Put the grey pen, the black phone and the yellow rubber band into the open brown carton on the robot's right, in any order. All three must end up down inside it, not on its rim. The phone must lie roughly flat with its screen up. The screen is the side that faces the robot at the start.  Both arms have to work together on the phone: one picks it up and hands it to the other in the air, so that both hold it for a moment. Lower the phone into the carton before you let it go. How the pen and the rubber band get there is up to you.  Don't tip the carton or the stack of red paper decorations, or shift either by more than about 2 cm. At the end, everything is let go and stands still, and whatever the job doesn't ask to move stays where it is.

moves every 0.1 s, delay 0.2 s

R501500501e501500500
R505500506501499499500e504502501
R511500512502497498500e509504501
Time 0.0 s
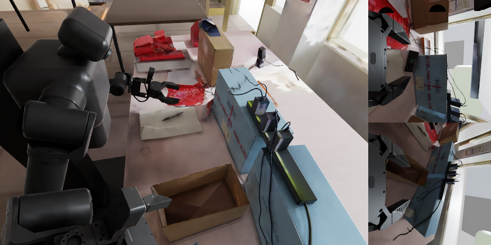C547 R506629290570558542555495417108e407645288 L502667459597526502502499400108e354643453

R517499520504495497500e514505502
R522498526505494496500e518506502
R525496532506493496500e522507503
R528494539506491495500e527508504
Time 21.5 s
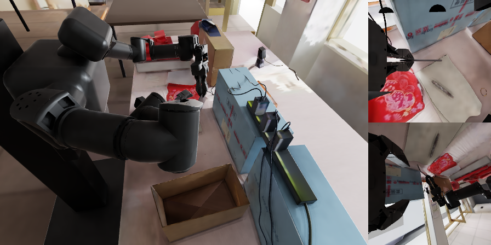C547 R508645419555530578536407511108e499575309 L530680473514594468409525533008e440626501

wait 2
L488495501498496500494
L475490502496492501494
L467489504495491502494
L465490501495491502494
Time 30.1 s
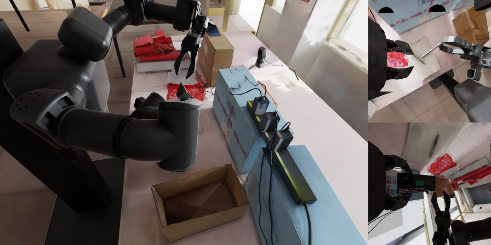C547 R508646419554531578536407512070e499574309 L500636458472593476409482537043e443579510

L499502507499505499500e498493500
L500501504e499492499
L501500503
hold
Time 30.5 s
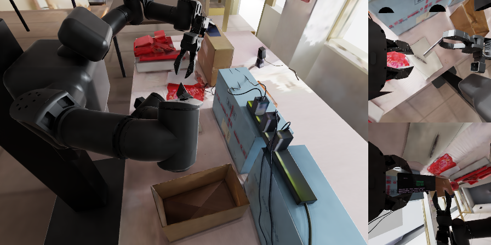C547 R508646419554531578536407512070e499575309 L499637460472593477411484543043e442578510

hold
R502500498500502500490e500502499
R509501491500505503490e498504493
R516504483501509507490e495506482
R524506472501514510490e492509473
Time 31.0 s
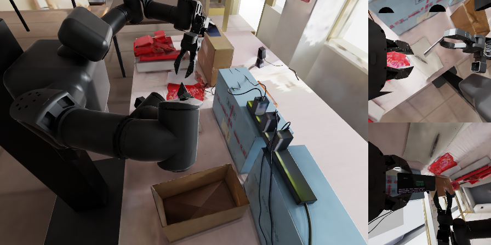C547 R509645417556531576537408510070e498575306 L499637460472593477411484543043e442577510

R529507464502518513490e488511467
R532508455503522515490e483513460
R531510446504524518490e478514456
R528512438505526520490e471514452
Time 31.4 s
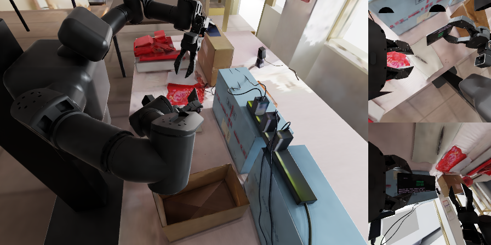C547 R520648403567541562554416497070e493579294 L499637460472593477411484543043e442577510

R524512432506528521490e465515451
R516512429508528521490e459514453
R508512427509529521490e453512454
R500511428510529521490e449510459
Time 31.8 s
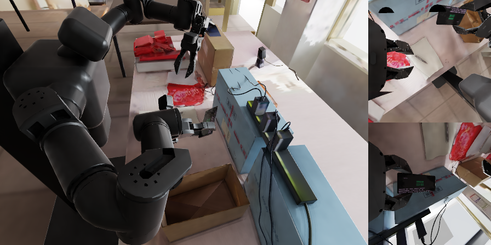C547 R530653376572558539570437466070e479584276 L499637460472593477411484543043e442577510

R494508431511528520490e445508463
R489505434512527519490e441505468
R484503439512526517490e441502474
R481500445511524515490e443499480
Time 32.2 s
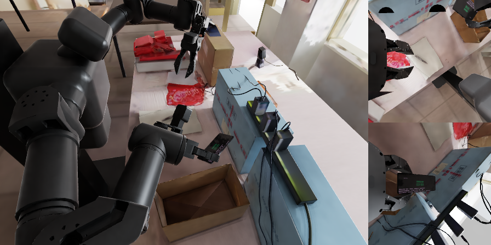C547 R527657348563574522563466431070e458587261 L499637460472593477411484543043e442577510

R479497452511522513490e446498486
R481494460510519510490e450496491
R482494468509516508490e457495495
R485495475508513507490e465495497
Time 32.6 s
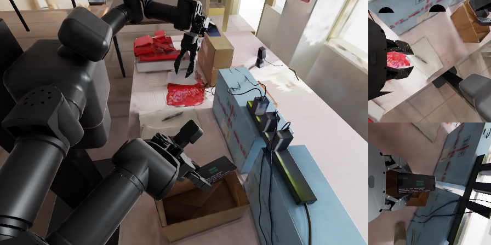C547 R519656328554583515542489410070e437586255 L499637460472593477411484543043e442577510

R488496482506510505490e475496499
R493497489503506503490e485498500
R496500496e494499500
R498501500
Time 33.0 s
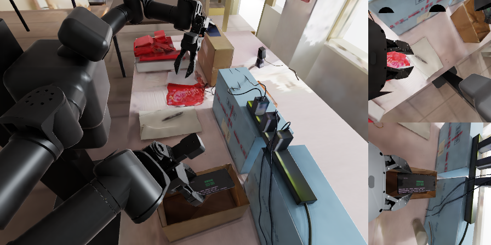C547 R514654320550585515529500404070e426585254 L499637460472593477411484543043e442577510

hold
R499501501
R498502501
R498502501
R499501501
hold
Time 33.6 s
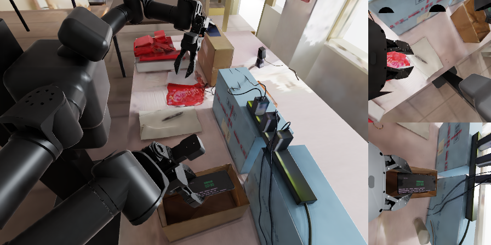C547 R514654320550585515528500404070e425585254 L499637460472593477411484543043e442577510

R500507501
R501513501
R500516501
R500516501
R501513501
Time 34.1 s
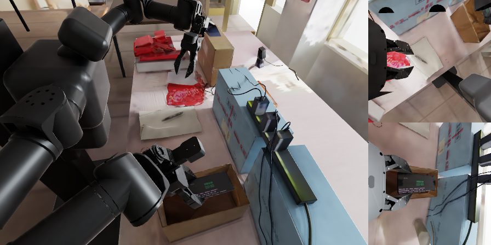C547 R514658320551585515528500404070e426585254 L499637460472593477411484543043e442577510

R501513501
R502514501
R501516501
R501516501
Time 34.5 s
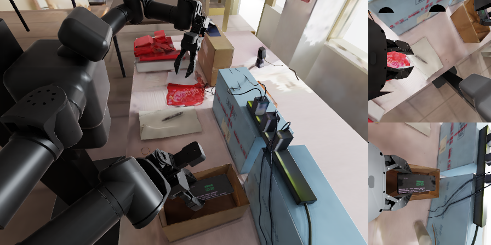C547 R515663321551585515528500404070e427585254 L499637460472593477411484543043e442577510

R501516501
R501516501
R500516501
R500515501
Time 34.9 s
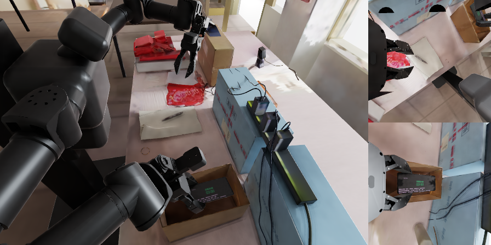C547 R516669321551585515528500404070e430586254 L499637460472593477411484543043e442577510

R501515501
R501515501
R501516501
R501516502
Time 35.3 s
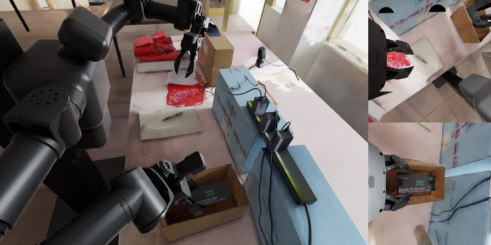C547 R517675321550585515528500404070e433587254 L499637460472593477411484543043e442577510

R501516502
R501516501
R501516501
R501514501
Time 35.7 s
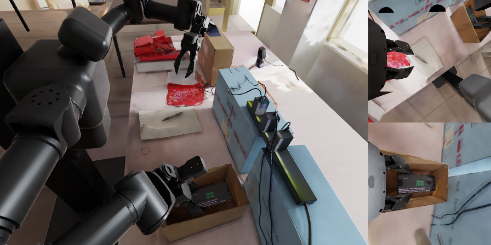C547 R518680321550585515528500404070e436588254 L499637460472593477411484543043e442577510

R500514501
R501515501
R501516501
R501516501
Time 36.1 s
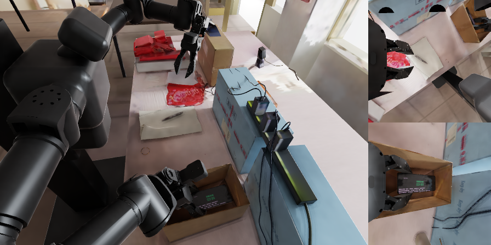C547 R518686322550585515528500404070e439589255 L499637460472593477411484543043e442577510

R501516501
R501516501
R501516501
R500514501
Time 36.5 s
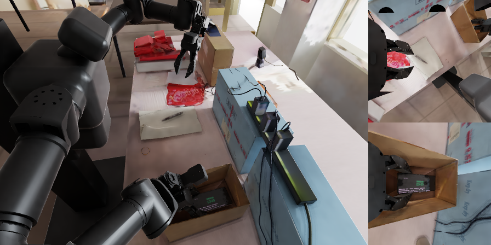C547 R519692322550585515528500404070e443590255 L499637460472593477411484543043e442577510

R500508501500500500514
R500503500500500500509
R500500500500499500507
hold
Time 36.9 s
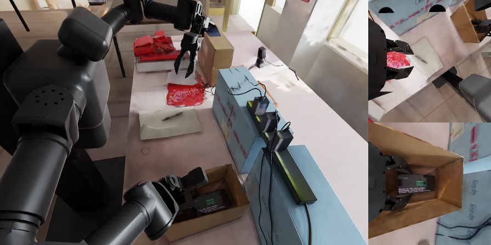C547 R520695322550585515528500404077e445591256 L499637460472593477411484543043e442577510

hold
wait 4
R500488500
R500475500
R503459501
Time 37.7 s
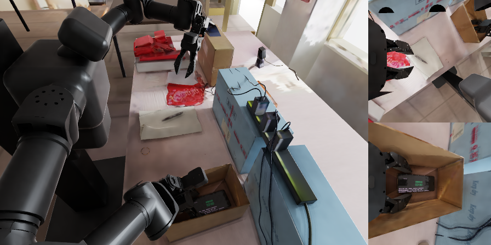C547 R519693322549586515529500404078e443590255 L499637460472593477411484543043e442577510

R504450501
R505445501
R505445501
R505445501500500498476
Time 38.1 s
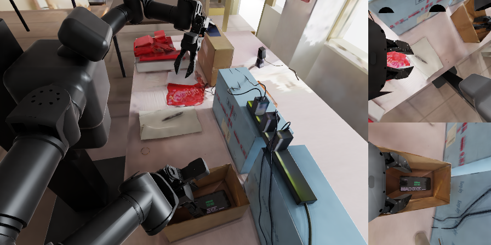C547 R518677322549586515529500404078e437588254 L499637460472593477411484543043e442577510

R505445501500500498476
R505466501500500498481
R505486501500500498493
hold
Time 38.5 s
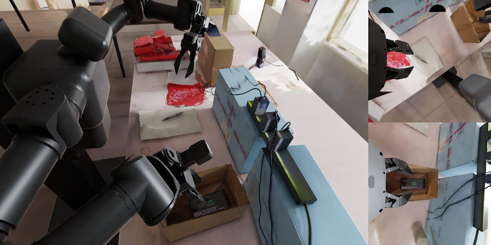C547 R520658322550585515528500404055e433586254 L499637460472593477411484543043e442577510

hold
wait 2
R501500504500498499500e502500500
R505500512499494498500e511500501
R509500525498489498500e524501503
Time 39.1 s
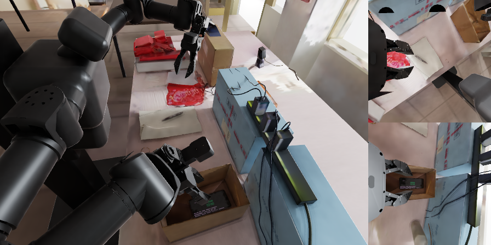C547 R520658322550585515529499404055e435586254 L499637460472593477411484543043e442577510

R513500537497483497500e537501506
R516499549497479495500e546501511
R516499558496476494500e553501516
R511501568495472494500e558502523
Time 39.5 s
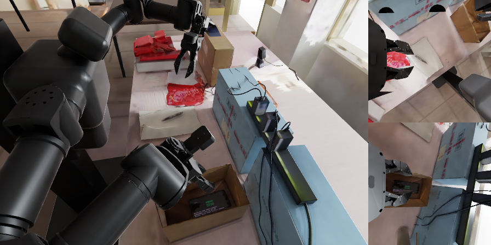C547 R526657339551583524553492416055e450586258 L499637460472593477411484543043e442577510

R507500575495471494500e561502530
R502500580496470494500e560503537
R496499582496470493500e557503543
R490499582495471493500e553503549
